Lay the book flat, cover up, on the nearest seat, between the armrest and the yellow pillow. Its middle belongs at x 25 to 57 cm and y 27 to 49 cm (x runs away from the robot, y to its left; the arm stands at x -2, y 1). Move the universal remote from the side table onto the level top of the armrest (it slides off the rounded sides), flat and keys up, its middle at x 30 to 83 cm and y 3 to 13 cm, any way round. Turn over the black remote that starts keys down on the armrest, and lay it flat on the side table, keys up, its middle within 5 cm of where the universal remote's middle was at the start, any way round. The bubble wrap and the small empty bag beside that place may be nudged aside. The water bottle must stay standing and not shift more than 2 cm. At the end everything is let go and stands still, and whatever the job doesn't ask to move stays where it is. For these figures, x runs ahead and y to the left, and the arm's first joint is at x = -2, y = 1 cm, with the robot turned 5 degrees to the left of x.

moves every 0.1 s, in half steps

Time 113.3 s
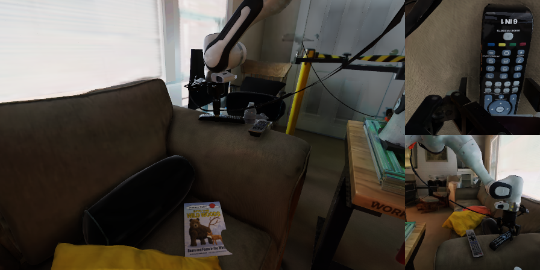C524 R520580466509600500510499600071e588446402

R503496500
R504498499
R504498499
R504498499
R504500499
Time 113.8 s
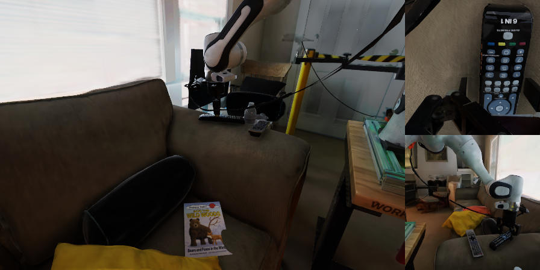C524 R520579466509600500509500600071e588445402

hold
hold
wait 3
R499486499
R500472497
R504436496499496499500
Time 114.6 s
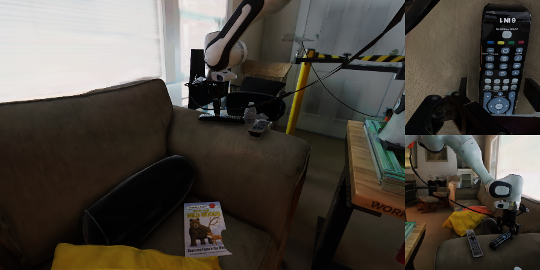C524 R520578466508600500509500600071e589444402

R512404492499494499500
R535400479499478496500
R557406467500464494500
R574438454502454493500
R586466449502450493500
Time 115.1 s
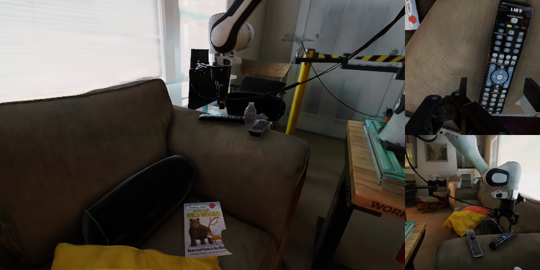C524 R524563461507600499492501600071e596432399

R586488452503448494500
R586498454504446496500
R580500457504444496500
R576496455503444497500
R573494455504446499500
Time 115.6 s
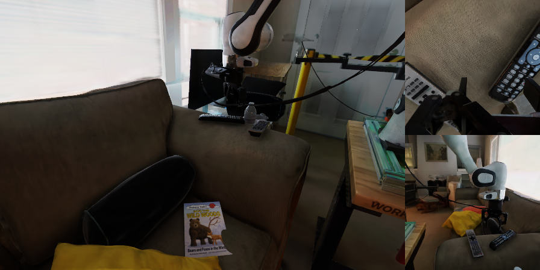C524 R537564452508600503459501591071e604423396

R570492455503446500500
R570492455503446500500
R569492456503444500500
R567490458503446500500
R560490462501450499500
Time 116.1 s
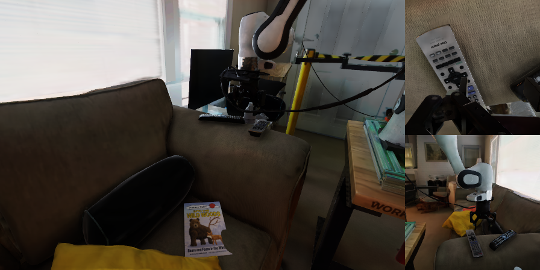C524 R550565443506600506431500573071e612416394

R547490471501462499500
R536490478503466500500
R529490484503472500500
R525492488503474500500
R522492491503478500500
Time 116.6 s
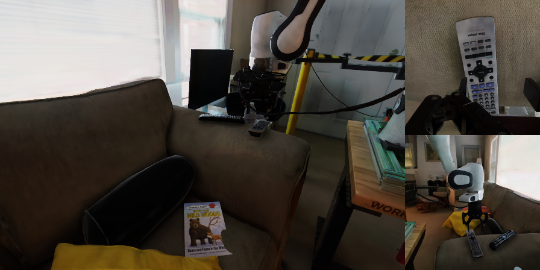C524 R557565438505600506418500558071e618412394

R517492495503482500500
R510490499503486500500
R507490499503488500500
R506492500503486500500
R507492499503486500500
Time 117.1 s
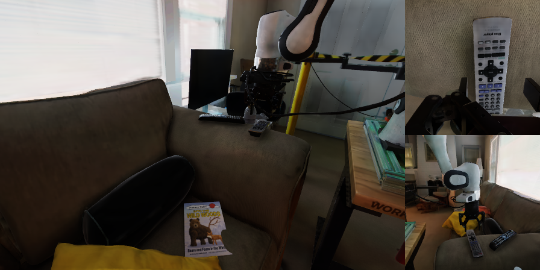C524 R560565436504600507414500550071e620411394

R507494502503488500500
R503492506501492499500
R498492507
R495492510
R494492511
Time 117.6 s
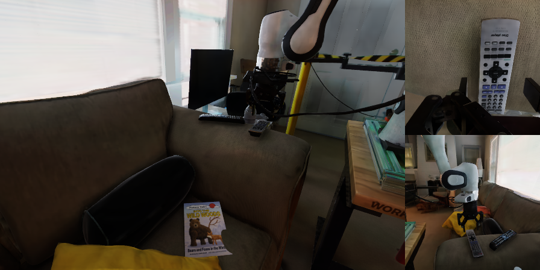C524 R561565435504600507412500547071e621410394

R494494511
R494494511
R497494511
R497496511
R500498508
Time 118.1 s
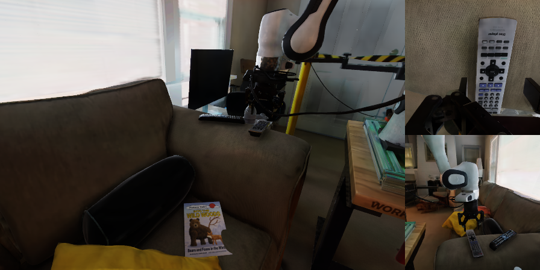C524 R561564435503600508411500545071e621410394

R500500506
hold
hold
hold
hold
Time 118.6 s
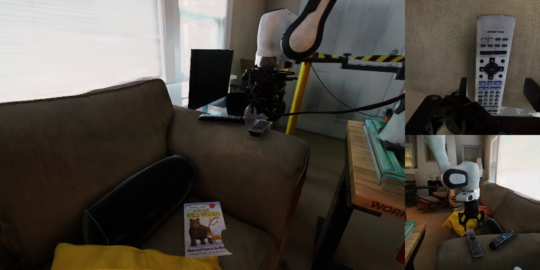C524 R561564436504600508411500547071e621411394

hold
R499530501499500501500
R497558503496500504500
R494576503496500504500
R493588504496498504500
R491584505
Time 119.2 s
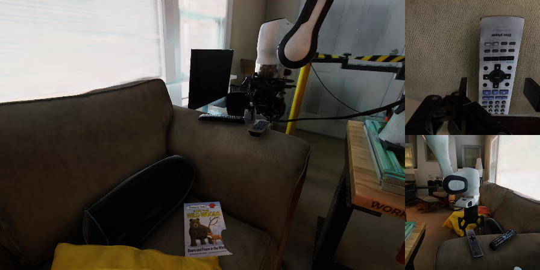C524 R562572436504600505412501548071e616414396

R488578505
R487556504
R487536504
R489520502
R490510501500496506500
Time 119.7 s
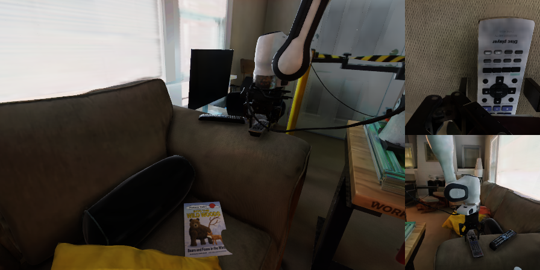C524 R561580436504600505412501548071e609419399

R494506500
R499504501
hold
hold
hold
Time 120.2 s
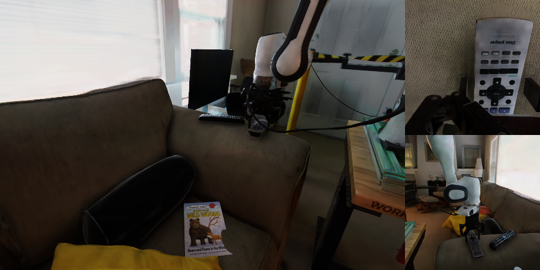C524 R560580437502600505411500546071e608420399

hold
hold
R501500499500500500495
R501500499500500500495
hold
hold
